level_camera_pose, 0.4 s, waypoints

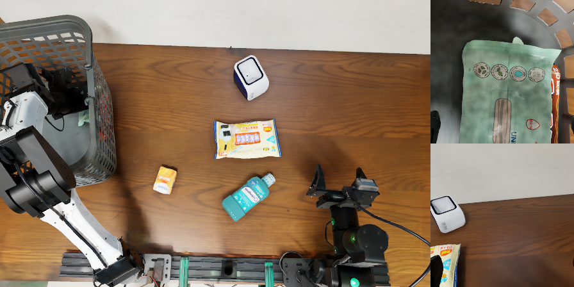R 313 630 165, 9 9 99, 100 3 -9, 97. L -405 740 414, 15 85 51, 95 -26 15, 96. Camera 819, 1 94 35, 100 -1 0
R578658291509509599600503491097 L399685353515585551595474515096

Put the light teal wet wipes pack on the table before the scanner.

L400691355516584551596474512096
